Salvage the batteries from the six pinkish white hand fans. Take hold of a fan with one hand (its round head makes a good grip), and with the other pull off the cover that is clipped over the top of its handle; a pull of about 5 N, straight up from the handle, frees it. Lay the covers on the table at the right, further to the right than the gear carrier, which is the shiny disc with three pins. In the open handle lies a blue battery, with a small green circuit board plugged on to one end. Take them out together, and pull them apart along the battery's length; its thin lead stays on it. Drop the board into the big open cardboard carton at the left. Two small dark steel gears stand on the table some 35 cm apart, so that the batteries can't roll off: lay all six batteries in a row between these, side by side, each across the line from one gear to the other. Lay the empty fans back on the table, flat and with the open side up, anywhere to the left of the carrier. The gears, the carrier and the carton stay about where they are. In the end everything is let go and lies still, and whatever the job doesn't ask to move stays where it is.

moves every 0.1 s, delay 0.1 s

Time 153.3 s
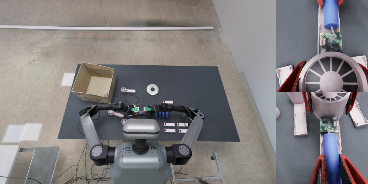C568 R520789310429571499499501600019 L500795312557582500500500400058

R516482503
R512491503
R506495503
R501497501
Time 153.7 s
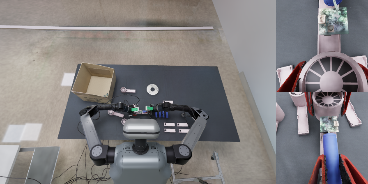C568 R524785311429571500500501600019 L500795312557582500500500400058

R500497500
R500497500
R500498500
R501498501
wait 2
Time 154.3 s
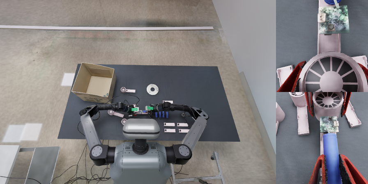C568 R524785311429571500500500600019 L500795312557582500500500400058

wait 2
L491500494
L481500489
L465501481499503500490
L452503476499505500490
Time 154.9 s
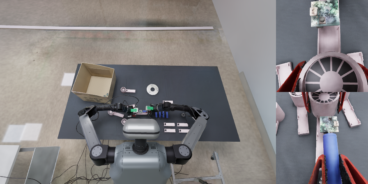C568 R524784311429571500500500600019 L497794309557582499497501400058

L442503471498504500490
L437503469498504501490
L434503469498504501490
L435503468498504501490
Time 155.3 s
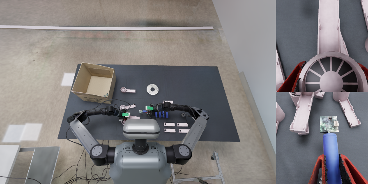C568 R524784311429571500500500600019 L474795297557582492483502401058

L435503468498503501490
L435502467498504501490
L440509469498503501490
L445517471498502502490
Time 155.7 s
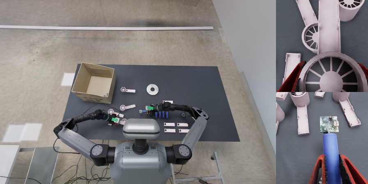C568 R524784311429571500500500600019 L455795287556582486473503404058

L464527480497499501490
L479535488497497501490
L493531492
L499524492
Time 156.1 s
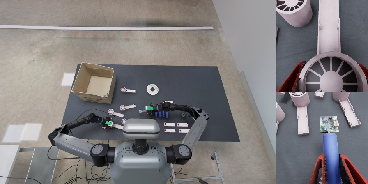C568 R524784311429571500500500600019 L441806281554583485472501404058

L503516495
L503511496
L502506497499500500521
L501503498499500500521
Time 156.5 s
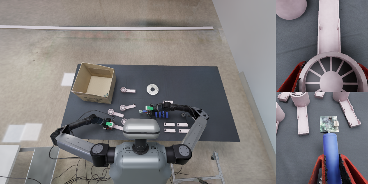C568 R524784311429571500500500600019 L442810281555582484472500404059

L501502498500500500517
L501502499
L501501498
L501501498
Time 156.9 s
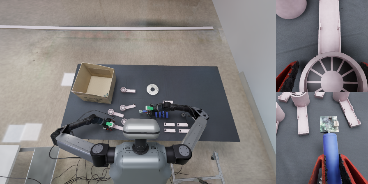C568 R524784311429571500500500600019 L442810281554583485472501404077

L501501498
hold
hold
hold
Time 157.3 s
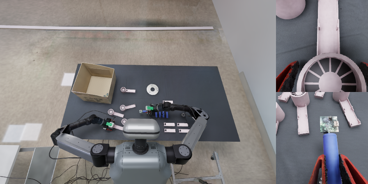C568 R524784311429571500500500600019 L442811280554582484472500404077

hold
L500487500
L500475500
L501456503500499499500
L500443507501496499500
L519448519502494498468
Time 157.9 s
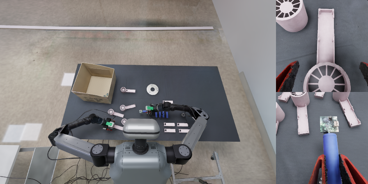C568 R524784311429571500500500600019 L444800279556581483474498404077

L536458529503493497468
L554473534503495495482
L563485536503496495500
L568490535503497494500
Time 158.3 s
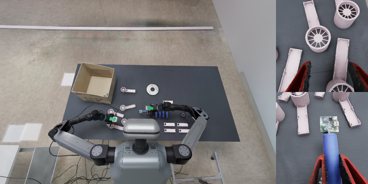C568 R524784311429571500500500600019 L458787289561579491488498401046

L570491534502497494500
L568492533501497495500
L568491532502497495500
L561491527502497495500
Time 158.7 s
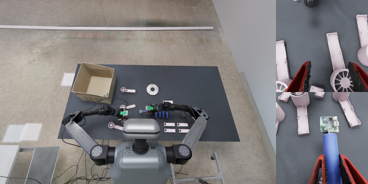C568 R524784311429571500500500600019 L485784304567575498499498400046

L553492522502498495500
L540494517502499497500
L530495513501500498500
L517496508
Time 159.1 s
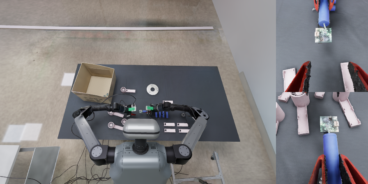C568 R524784311429571500500500600019 L500783310570571501502499400046

L507498504
L501499503
L499499503
L499499503
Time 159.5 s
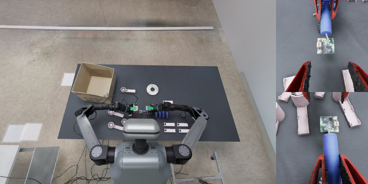C568 R524784311429571500500500600019 L503782311570571501501499400046

L499499502
L499499502
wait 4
L508505501
L516511502
L525515500
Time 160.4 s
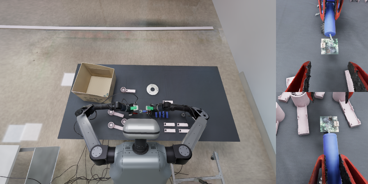C568 R524784311429571500500500600019 L504782312570571502502501400046

L530518496
L526515495
L520511494
L511507495
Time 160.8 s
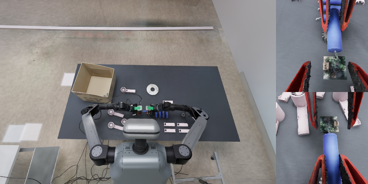C568 R524784311429571500500500600019 L513787313571570502502501400046

L505504496
L502503497500500500460
L500503498500500500460
L500502498499500501469
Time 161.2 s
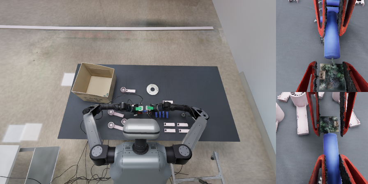C568 R524784311430571500500500600019 L515788312571570502502500400029

L499502500500500501474
L499502500500500501474
L499501500500500500474
R502500499 L496501500
R505500499 L492501500
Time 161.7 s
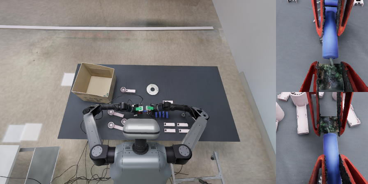C568 R524785311430571500500500600019 L515788312571570501502500400027

R508500500 L490501500
R510501501 L487502500
R512502502 L483503501
R515503504 L478504502
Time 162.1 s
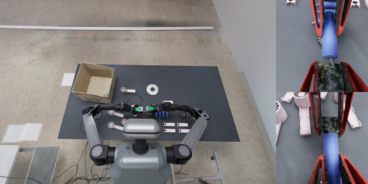C568 R524783310428569498498500600019 L515787311573568500500500400027

R519504505 L473506504500498503490
R522505506500502497490 L469507505500497504490
R523507508500503496490 L466509506500497505490
R520507509500503496490 L465509507500496504490
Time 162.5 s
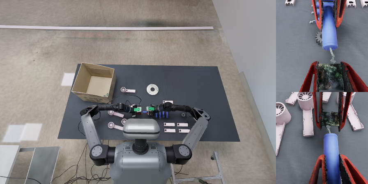C568 R527783309427569497497501600019 L510788310572569500499501400026

R505502504 L484501502
R502501503 L495498500
R502501503 L500497498
R502501503 L502497498
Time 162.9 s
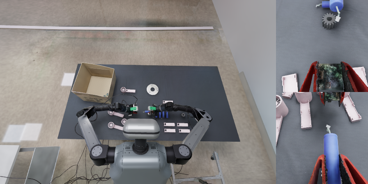C568 R530784310429570498499501600019 L502790313570572503503501400026

R501501502 L502497498
R501501502 L502497498
L501498498
hold
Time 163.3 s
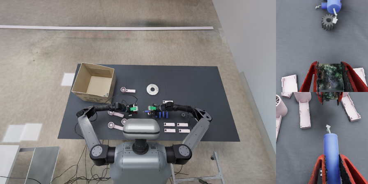C568 R530784311429570498499501600019 L503789312570571502503501400026

hold
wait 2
R507501500501505500490 L493492504
R513502500500510500490 L485483508500499500490
R525503497499517501490 L472470518501497499490
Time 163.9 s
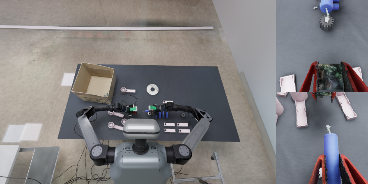C568 R532784312429571505506499600019 L501787312571571501502499400026

R533506496499521500490 L463460524502496499490
R540507494499524500490 L455453530502495499490
R541507494500526500490 L453449531503494499490
R542507493500526500490 L451448534503493499490
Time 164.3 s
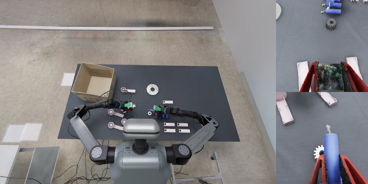C568 R543786312433570525535500594019 L490774318573569502504498400026

R542508492499525500490 L450448533503494499490
R543508492499525499490 L448451535503493499490
R543508492499526499490 L446453534502493499490
R541508492499526499490 L443458534502493499490
